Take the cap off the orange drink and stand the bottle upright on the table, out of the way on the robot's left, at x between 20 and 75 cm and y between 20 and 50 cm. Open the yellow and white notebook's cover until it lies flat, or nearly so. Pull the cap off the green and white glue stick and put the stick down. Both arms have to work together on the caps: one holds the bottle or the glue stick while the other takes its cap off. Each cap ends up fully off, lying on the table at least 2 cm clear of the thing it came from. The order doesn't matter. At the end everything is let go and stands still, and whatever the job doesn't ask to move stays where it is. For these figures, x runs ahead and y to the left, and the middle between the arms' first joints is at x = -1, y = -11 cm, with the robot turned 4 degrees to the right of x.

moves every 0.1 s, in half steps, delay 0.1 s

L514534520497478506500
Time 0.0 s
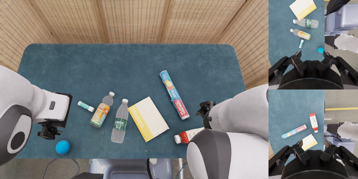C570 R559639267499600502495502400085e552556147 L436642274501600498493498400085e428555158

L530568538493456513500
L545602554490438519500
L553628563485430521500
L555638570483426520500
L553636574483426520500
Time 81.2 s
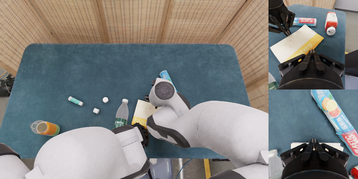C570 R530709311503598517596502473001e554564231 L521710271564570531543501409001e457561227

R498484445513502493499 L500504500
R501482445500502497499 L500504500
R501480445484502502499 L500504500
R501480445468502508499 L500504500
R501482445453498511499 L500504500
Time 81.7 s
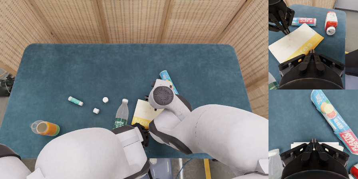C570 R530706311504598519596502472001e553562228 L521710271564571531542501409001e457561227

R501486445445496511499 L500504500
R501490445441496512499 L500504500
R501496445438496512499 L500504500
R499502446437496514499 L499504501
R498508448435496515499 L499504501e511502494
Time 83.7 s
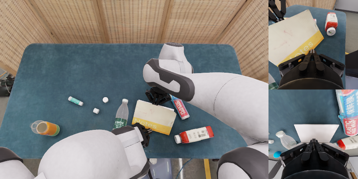C570 R527696301485585450596500473001e563571239 L522710272564570531543501410001e459561225

R506494500 L496506499
R504496501 L496506499
L496506499
L496506499
L496506499
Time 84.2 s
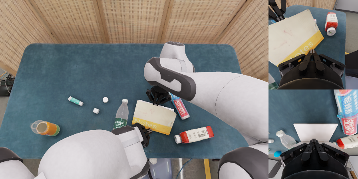C570 R528695301485585449596500473001e563571239 L522710272564570531543501410001e459561225

L496506499
L484480493
L473456488
R497488486501500499499 L452428484496502504499
R493472473504500499499 L432400481496506507499
R491460458 L408374483497510511499
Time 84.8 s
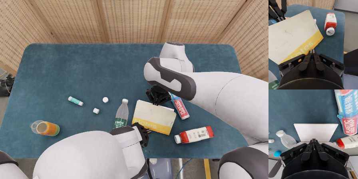C570 R528694301485584449596501473001e563570238 L520708271564571528541499409001e456559223

R492448445506500497499 L392360485499512516499
R493446435507500496499 L377360489499512518499
R495448428507500496499 L367364494500512520499
R493456418507500496499 L357378506500512520540
R493464412506502497499 L349390518502512518540
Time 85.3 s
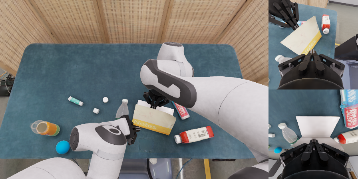C570 R524687294485585449597501474001e561565232 L503689272560578517530498405003e441550204

R493474404506502497499 L346402532500512520539
R493484401507502496499 L349408538499514518529e429504378
R491496400508502497499 L354414550497514517540
R493504398508502497499 L360420562499514518540
R494502405510504496499 L379426570499512516540
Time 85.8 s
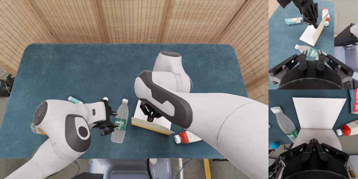C570 R519683279485584448597501474001e557557220 L477674281550586509518500402045e428548188

R497498414510504496499 L398432574499512516535
R503468436510504496540 L426446565499510513526
R506442459510502496540 L444458555497508511517
R514412486510502496540 L471476536499506507508
R516390501508502497540 L488486521
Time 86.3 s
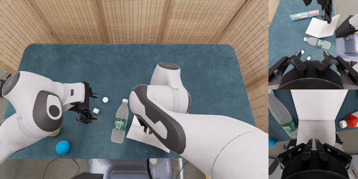C570 R517679268486584448597501474018e552552209 L460664292544590505510500401085e427548187

R516398507508502497540 L496490513
R514412511507504498540 L497490506
R513446507506504500540 L497486506
R511472500503504500537 L499486504
R510490496501504501528 L499488501
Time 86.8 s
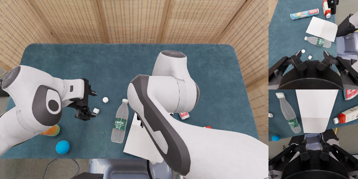C570 R518664270488586451597499475061e549550199 L459664294543590503509499400085e428548189

R508496494501502501520 L500492500
R507498496501502501511 L501494496
R507498496 L503496494
R506498494 L501496496
R503498494 L501498496
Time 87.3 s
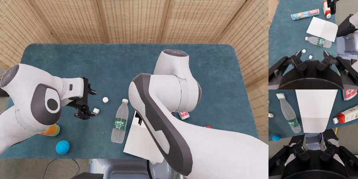C570 R519663270487586451597500474085e548550198 L459663295542590504509500400085e428548189

R501498493 L499500496
R500500492 L499502496
R498500493 L499504496
R500502497 L499504496
L500504497
